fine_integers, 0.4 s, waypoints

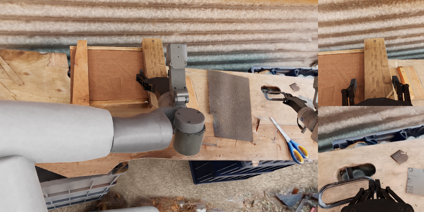R 552 -615 51, 77 -20 -60, -19 -98 8, 4. L 509 -8 244, 83 0 -56, 3 -100 5, 72. Camera 144 201 871, 38 -29 -88, -10 -96 27
55217,-61518,5076,26722,-2121,13182,368,50921,-798,24361,27491,812,14675,7240

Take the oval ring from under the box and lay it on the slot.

58012,-62566,4117,26521,-2062,12976,0,50686,3421,27056,26992,-697,14677,7240
